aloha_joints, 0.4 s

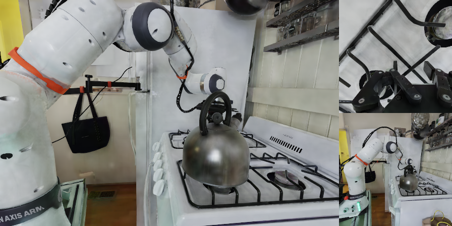R joints 9 41 10 -82 -8 122 -6, 695 206 41, 0 0 -100, -44 90 0, 57. Camera 159 -394 290, 41 90 -17, 91 -41 3
[0.149, 0.717, 0.180, -1.424, -0.146, 2.123, -0.106, 0.65]

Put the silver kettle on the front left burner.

[0.142, 0.652, 0.185, -1.411, -0.133, 2.046, -0.115, 0.65]
